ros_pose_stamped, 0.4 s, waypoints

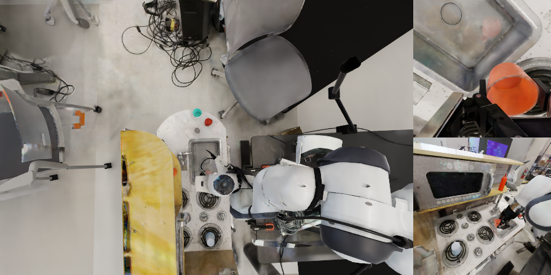R 555 -43 77, 13 14 -98, -70 72 1, 58. Camera 565 -215 1078, 0 -6 -100, -100 0 0
pose: {position: {x: 0.5551, y: -0.0432, z: 0.0769}, orientation: {x: -0.375, y: 0.922, z: 0.040, w: 0.086}}
gripper: {position: 0.0584}

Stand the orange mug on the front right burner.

pose: {position: {x: 0.5577, y: 0.0466, z: 0.0640}, orientation: {x: -0.262, y: 0.961, z: 0.024, w: 0.083}}
gripper: {position: 0.0185}
